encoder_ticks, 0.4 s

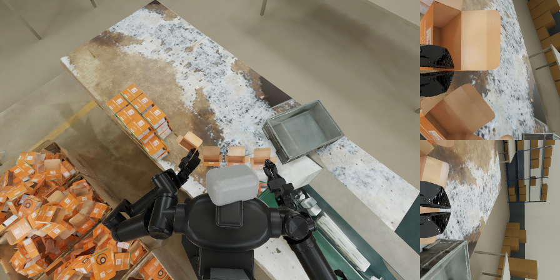R joints 72 -31 -14 -150 -23 -6 -4, 304 -231 272, 95 25 -20, 25 -97 0, 3. L joints 20 52 -17 -149 29 50 26, 387 163 175, 82 -23 -52, -46 -80 -37, 2. Camera -9 51 1334, 37 2 -93, 4 -100 -1
2865,1698,1888,346,1787,1976,2001,3,2273,2637,1858,349,2382,2613,2348,2

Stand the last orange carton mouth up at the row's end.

2868,1685,1888,347,1783,1972,1991,3,2332,2422,1980,373,2551,2672,2450,0
